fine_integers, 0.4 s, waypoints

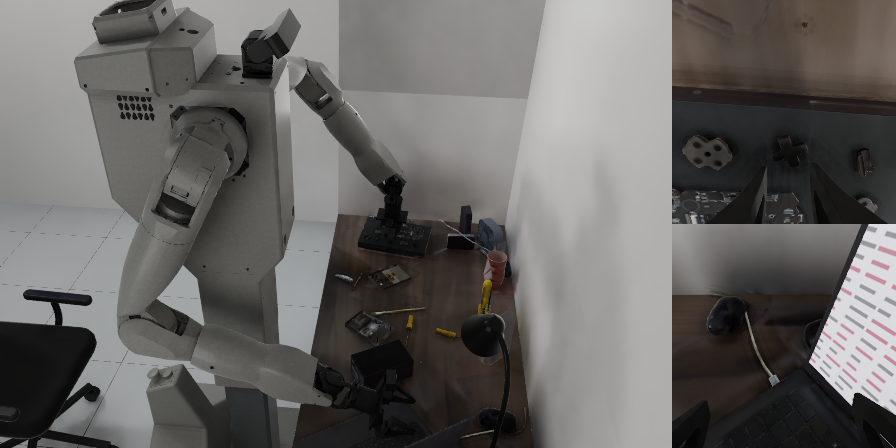R 452 -246 115, 94 -1 -35, -1 -100 0, 89. L 387 569 52, -1 1 -100, -99 11 1, 26. Base. Camera 376 -1240 1334, -8 82 -56, 100 10 0
45235,-24571,11506,25779,-137,17899,8905,38673,56907,5210,-20889,23421,196,2633,0,0,0

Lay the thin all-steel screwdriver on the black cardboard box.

45234,-24580,11498,25782,-142,17891,8905,38548,56632,5171,-20885,23438,184,2624,-5,5,5
